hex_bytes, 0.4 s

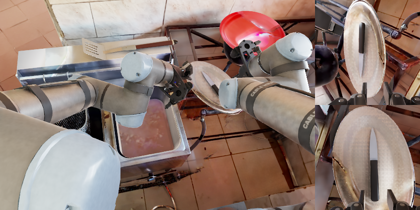R 325 676 471, -14 95 27, 89 0 46, 36. L 151 658 469, 57 72 39, -60 69 -40, 28. Camera 1630, 6 87 48, 100 -7 0

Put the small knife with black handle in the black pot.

83881AAF18147AC7E298B800800800800800800ADC
